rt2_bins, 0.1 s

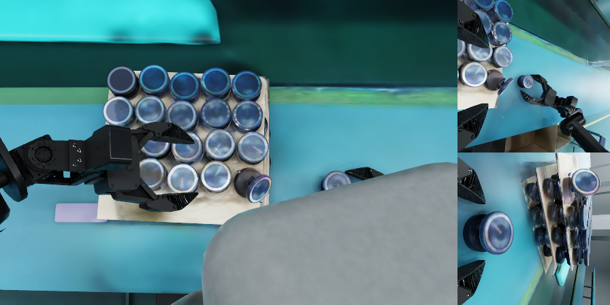R 245 -173 12, 46 81 -38, 87 -49 0, 81. L 250 121 262, 7 -79 -62, -100 -9 0, 80. Camera 140 66 948, 19 0 -98, 0 -100 0

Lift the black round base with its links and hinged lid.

0 129 129 128 128 128 129 33 128 128 128 128 128 128 34
